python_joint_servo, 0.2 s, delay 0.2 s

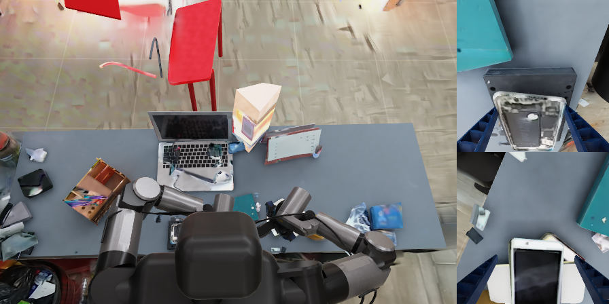R joints -23 -63 49 -115 128 -73 23, 245 -241 40, -1 7 -100, 86 51 2, 101. L joints -78 16 -99 -93 -111 -79 -102, 224 44 41, 0 24 -97, -100 -1 0, 78. Camera 0 -45 1351, 39 -1 -92, -3 -100 0
right.servo_j([-0.398, -1.092, 0.847, -2.014, 2.242, -1.267, 0.396])
right.gripper.move(0.101)
left.servo_j([-1.368, 0.278, -1.722, -1.628, -1.934, -1.372, -1.778])
left.gripper.move(0.078)

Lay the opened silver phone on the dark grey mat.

right.servo_j([-0.386, -1.080, 0.856, -1.993, 2.265, -1.240, 0.390])
left.servo_j([-1.386, 0.249, -1.774, -1.589, -1.915, -1.317, -1.782])
left.gripper.move(0.036)
